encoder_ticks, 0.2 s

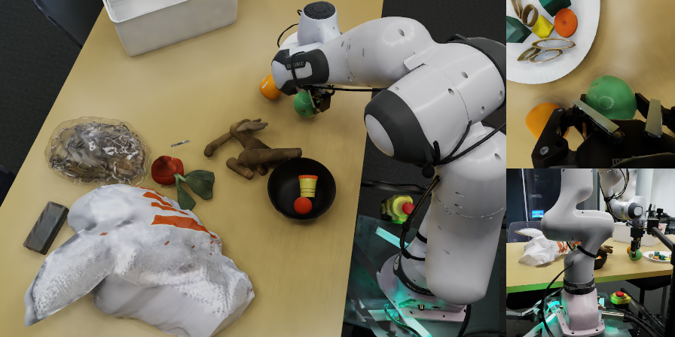R joints -1 16 -47 -130 16 141 -111, 352 -394 35, -2 0 -100, -78 63 2, 78. Camera 297 360 1074, 13 -44 -89, -96 -26 -1
2036,2226,1518,565,2230,3652,784,78

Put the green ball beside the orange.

2029,2223,1523,558,2246,3663,773,83
